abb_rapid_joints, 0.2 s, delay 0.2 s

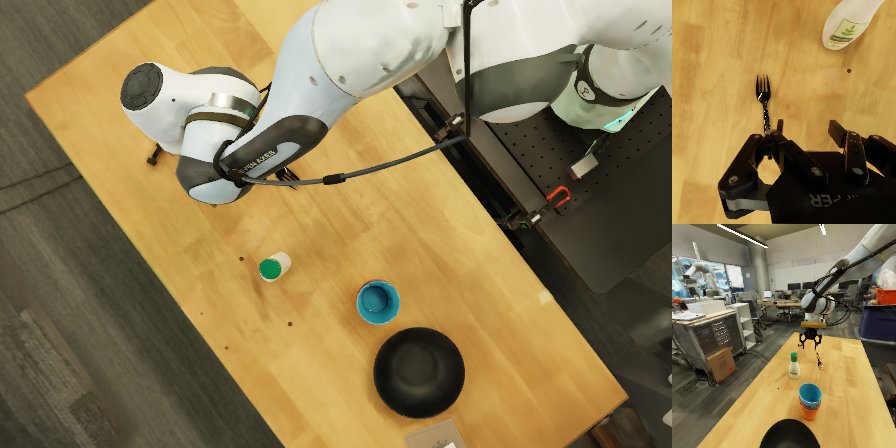R joints -25 51 -2 -87 20 127 38, 611 -244 80, -3 31 -95, 98 21 4, 65. Camera 545 -34 1166, -3 -3 -100, -81 58 1
MoveAbsJ [-24.7,51.0,-2.1,-87.1,20.3,127.2,37.8], vmax, fine, tool0;
g_MoveTo 64.8;

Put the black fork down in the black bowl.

MoveAbsJ [-20.3,44.6,-7.3,-101.1,15.0,141.3,36.9], vmax, fine, tool0;
g_MoveTo 64.4;
